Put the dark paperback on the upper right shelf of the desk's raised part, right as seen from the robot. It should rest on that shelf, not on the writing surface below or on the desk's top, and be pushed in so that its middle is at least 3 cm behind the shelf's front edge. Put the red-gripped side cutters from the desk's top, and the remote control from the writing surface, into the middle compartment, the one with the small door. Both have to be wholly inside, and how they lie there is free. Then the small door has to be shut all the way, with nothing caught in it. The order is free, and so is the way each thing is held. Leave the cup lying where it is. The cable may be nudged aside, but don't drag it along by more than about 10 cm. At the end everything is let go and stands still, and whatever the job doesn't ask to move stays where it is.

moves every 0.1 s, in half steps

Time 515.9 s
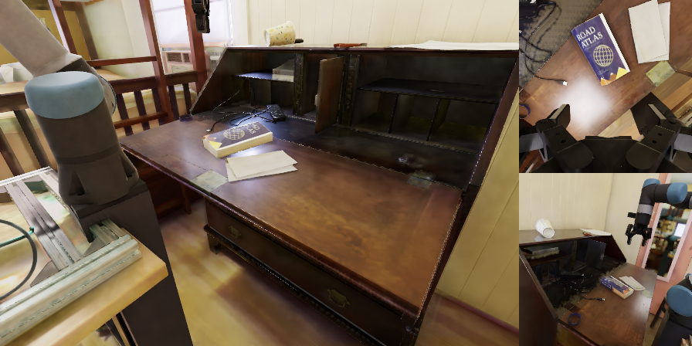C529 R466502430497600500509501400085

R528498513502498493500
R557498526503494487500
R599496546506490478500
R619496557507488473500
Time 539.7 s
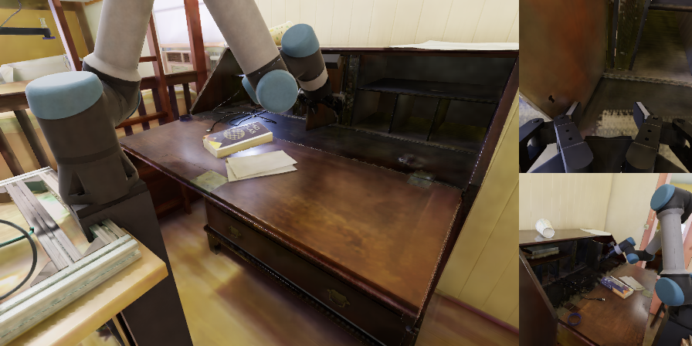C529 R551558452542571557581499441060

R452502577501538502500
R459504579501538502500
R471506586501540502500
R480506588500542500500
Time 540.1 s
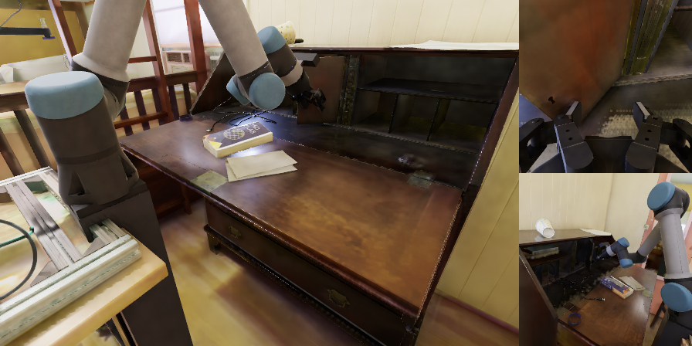C529 R545558464553571547566500425060

R495504588500542500500
R504504584500540500500
R512504569501532502500
R514506558501526502500
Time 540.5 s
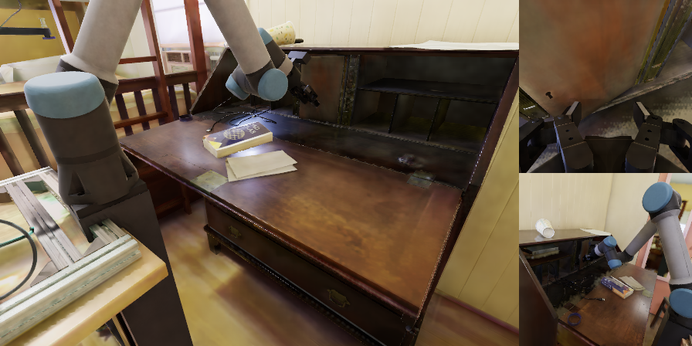C529 R546558480564571531543500410060

R512506538501516502500
R510506528500510500500
R507506519498506501500
R508506521498506501500
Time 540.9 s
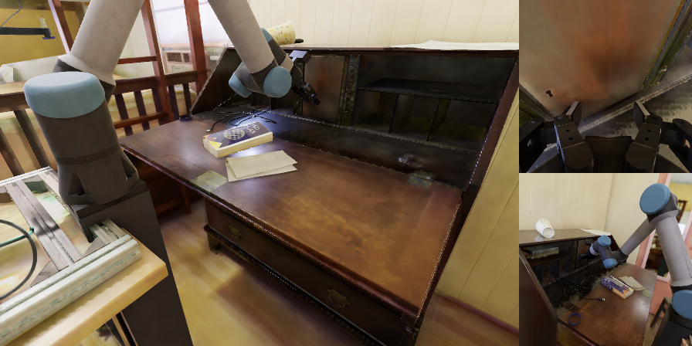C529 R548558484566571526537500407060

R504506515
R501506510
R500500500
R500500500
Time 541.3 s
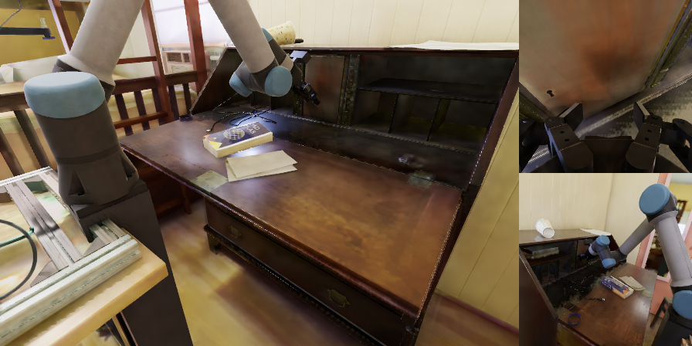C529 R548558484566571525536500407060

R498496494
R502500506
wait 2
R499502502
R480496489499498502500
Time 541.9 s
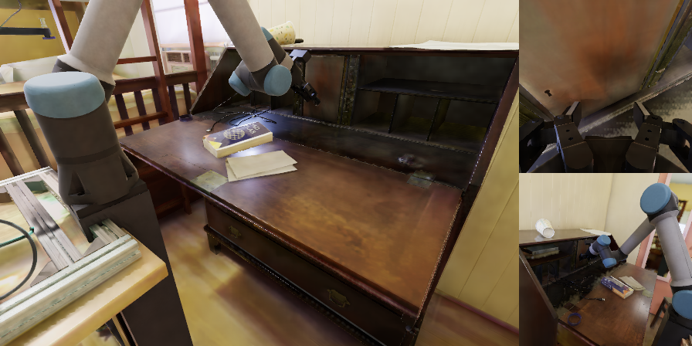C529 R548557484566571525536500407060

R462490473496496507500
R433480450492494515500
R418476435489494522500
R401484425483490536500
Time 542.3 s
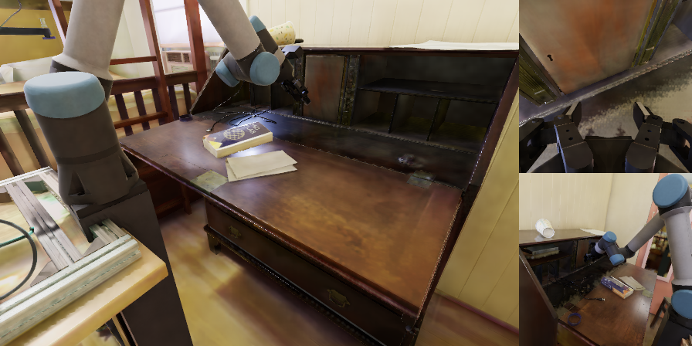C529 R535554474557579523539498408060

R396496422476486550500
R395508425470482560500
R395512427469482562500
R411512437471484555500
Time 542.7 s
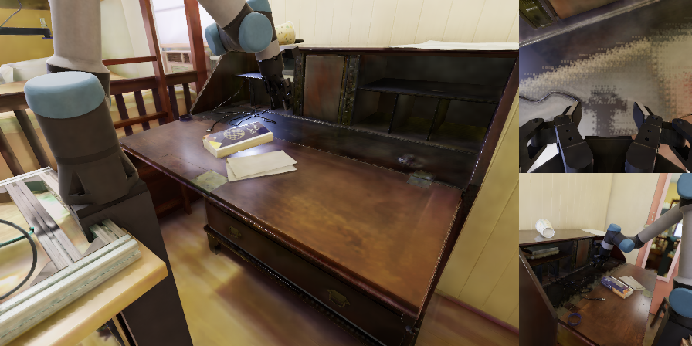C529 R516556461522597511550498413060

R423508446476486548500
R449506464484490531500
R464504472490492523500
R484500488494498510500
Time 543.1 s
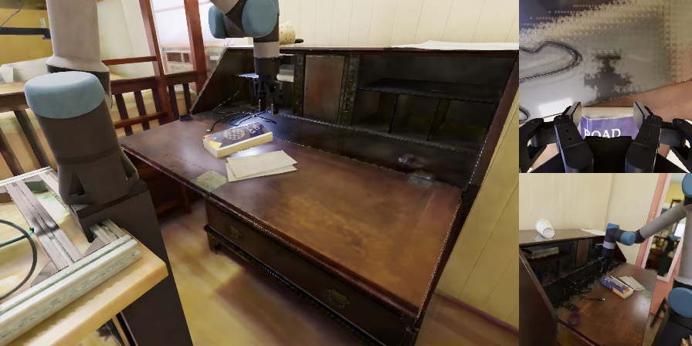C529 R506558455502600501555500416060

R497496495
R502496501
R502496501
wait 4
R502528499
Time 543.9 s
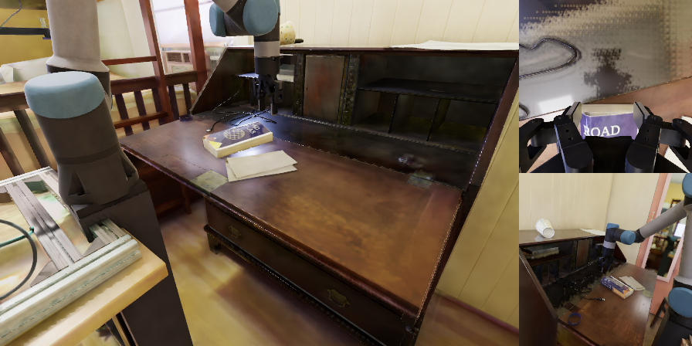C529 R506558454500600500555500416060

R503556497
R501580498
R499580496
R487560491
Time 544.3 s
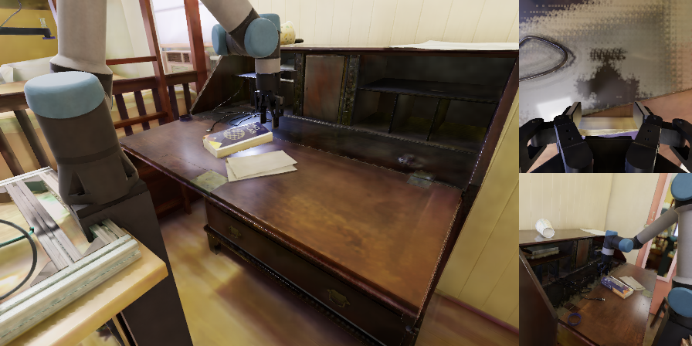C529 R506570454500600500555500416060

R477538485501498502500
R453516478501488502500
R435510472500480500500
R420506465500472500500
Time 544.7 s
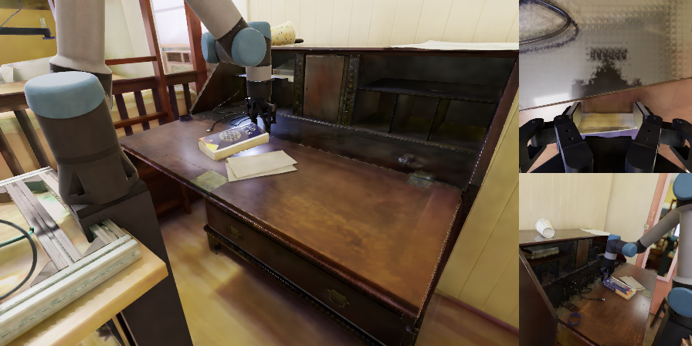C529 R498573450500600500562500421060

R418506464500470500500
R419504460500468500500
R420504457500470500500
R423504452500470500500
